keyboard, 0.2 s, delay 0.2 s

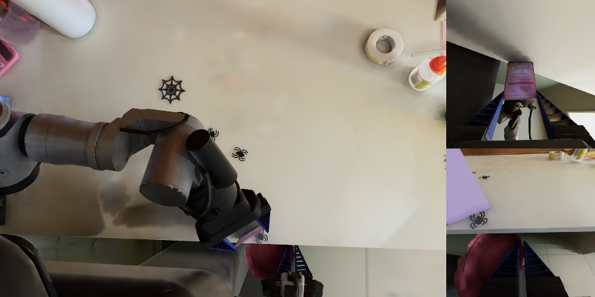R 23 889 -153, 0 53 85, 100 0 -1, 11. L -62 752 -114, 28 83 -48, 85 1 53, 70. Camera 842, -15 99 7, 99 15 0

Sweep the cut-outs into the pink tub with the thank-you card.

R> x11 L> d10 s15 x40
